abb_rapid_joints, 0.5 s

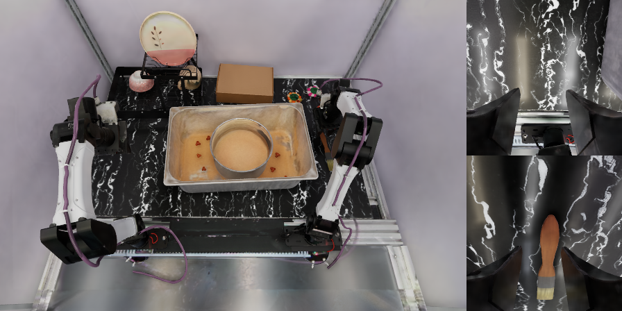R joints -15 124 97 -53 -4 -20, 414 -410 36, 21 3 -98, 11 -99 -1, 45. L joints 12 68 74 -67 7 8, 243 343 215, 49 -1 -87, 3 -100 3, 54. Camera -176 -18 937, 48 -1 -88, -2 -100 0
T_ROB_R: MoveAbsJ [-14.6,123.9,97.2,-52.8,-4.3,-20.4], vmax, fine, tool0;
T_ROB_R: g_MoveTo 45.4;
T_ROB_L: MoveAbsJ [11.5,68.1,73.9,-67.2,6.9,8.1], vmax, fine, tool0;
T_ROB_L: g_MoveTo 53.5;

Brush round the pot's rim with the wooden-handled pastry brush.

T_ROB_R: MoveAbsJ [-16.2,124.1,93.6,-48.9,-4.2,-20.5], vmax, fine, tool0;
T_ROB_R: g_MoveTo 44.4;
T_ROB_L: g_MoveTo 53.7;
